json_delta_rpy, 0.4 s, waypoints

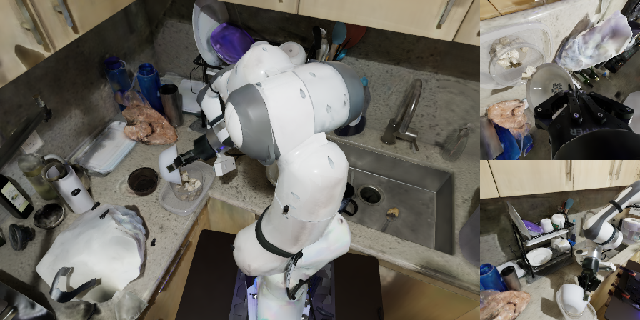R 283 382 205, -28 79 -54, -75 16 64, 8. Camera -328 55 997, 65 11 -75, 16 -99 -1

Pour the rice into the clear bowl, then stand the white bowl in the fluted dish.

{"arm": {"position": {"x": 5.6, "y": -15.5, "z": -1.8}, "rotation": {"roll": 9.7, "pitch": 4.4, "yaw": 0.9}, "grip": 0.00}}
